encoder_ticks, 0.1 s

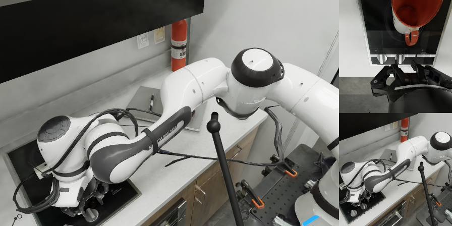R joints 3 79 77 -81 -77 100 -101, 455 547 51, 0 0 -100, 5 -100 0, 47. Camera 46 581 741, 57 -47 -67, -64 -77 0
2080,2944,2925,1122,1177,3189,902,47

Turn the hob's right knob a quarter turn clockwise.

2112,2970,2901,1159,1169,3209,884,30
